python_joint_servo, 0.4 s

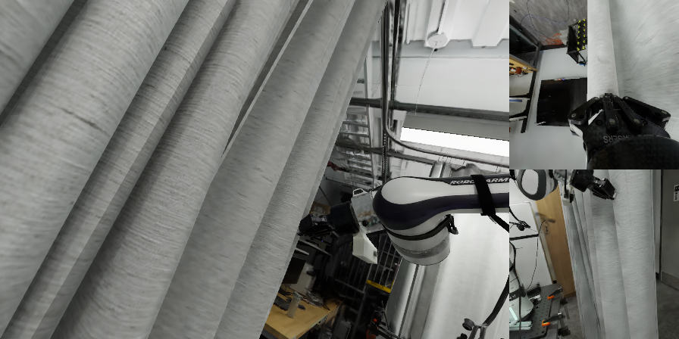R joints 11 -37 -29 -147 4 168 -26, 526 -165 501, 82 -1 -57, 0 100 -1, 4. Camera 200 439 474, 66 -72 20, -73 -55 41
arm.servo_j([0.191, -0.646, -0.508, -2.573, 0.070, 2.934, -0.448])
arm.gripper.move(0.004)

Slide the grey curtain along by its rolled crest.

arm.servo_j([0.182, -0.650, -0.497, -2.580, 0.057, 2.937, -0.422])
arm.gripper.move(0.000)
